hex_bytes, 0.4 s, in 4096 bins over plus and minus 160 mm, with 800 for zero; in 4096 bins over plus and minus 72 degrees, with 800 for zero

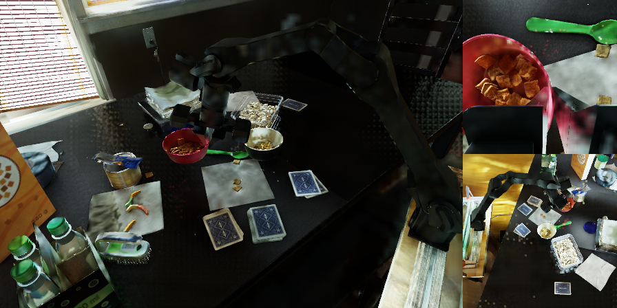R -83 403 564, -22 96 19, 96 25 -11, 3. Camera 503, -3 61 79, 100 6 0

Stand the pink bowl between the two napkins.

78A7E1A168057F37E5F5D
